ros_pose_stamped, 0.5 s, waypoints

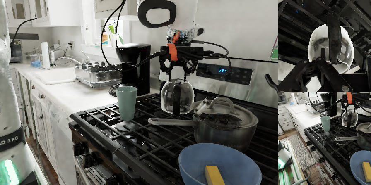R 589 -99 209, 32 28 -91, -64 77 1, 55. Camera -10 -605 379, 60 75 -28, 78 -63 0
pose: {position: {x: 0.5885, y: -0.0989, z: 0.2093}, orientation: {x: -0.332, y: 0.918, z: 0.079, w: 0.201}}
gripper: {position: 0.0547}

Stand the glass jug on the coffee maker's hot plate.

pose: {position: {x: 0.6165, y: -0.0800, z: 0.1250}, orientation: {x: -0.325, y: 0.921, z: 0.073, w: 0.203}}
gripper: {position: 0.0545}
